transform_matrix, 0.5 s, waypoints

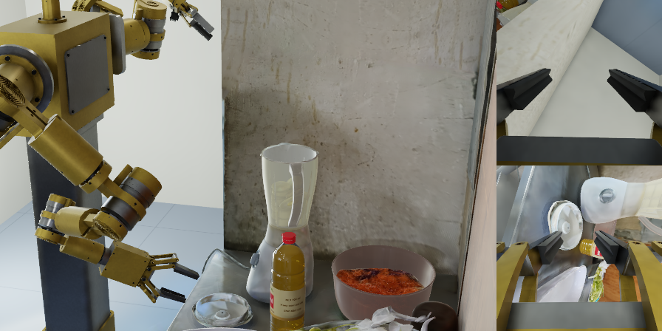R 316 -110 108, 75 44 -50, 43 25 87, 57. L 196 549 608, 76 -1 -65, -31 87 -38, 91. Camera 857 -1698 1060, -22 91 -35, 97 24 0
right matrix: -0.504 0.430 0.749 0.316 0.864 0.251 0.437 -0.110 0.000 0.867 -0.498 0.108; gripper: 0.057
left matrix: -0.577 -0.310 0.756 0.196 -0.487 0.873 -0.014 0.549 -0.656 -0.376 -0.655 0.608; gripper: 0.091

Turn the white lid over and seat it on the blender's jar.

right matrix: -0.519 0.425 0.741 0.317 0.855 0.258 0.451 -0.111 0.000 0.867 -0.498 0.083; gripper: 0.042
left matrix: -0.576 -0.309 0.757 0.197 -0.486 0.874 -0.013 0.551 -0.657 -0.375 -0.653 0.610
